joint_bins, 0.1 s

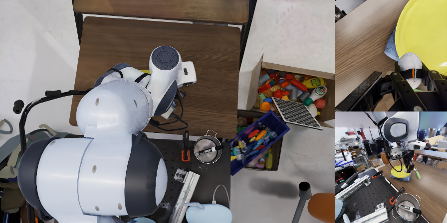R joints 21 23 -22 -137 22 158 10, 491 -40 90, 0 0 -100, 50 87 0, 32. Camera 209 -75 1169, 20 3 -98, 8 -100 -1

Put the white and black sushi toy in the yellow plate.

133 129 129 129 128 128 134 1
